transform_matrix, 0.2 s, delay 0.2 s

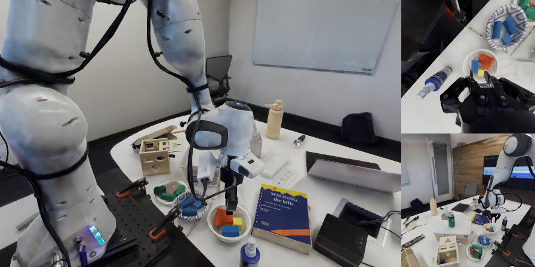R 362 -187 142, -7 -1 -100, 74 67 -6, 38. Camera -20 -459 646, 62 64 -45, 71 -70 -2
matrix: -0.670 0.739 -0.070 0.362 0.741 0.671 -0.011 -0.187 0.039 -0.059 -0.997 0.142; gripper: 0.038

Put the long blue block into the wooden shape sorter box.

matrix: -0.673 0.737 -0.056 0.375 0.740 0.672 -0.043 -0.196 0.006 -0.070 -0.998 0.136
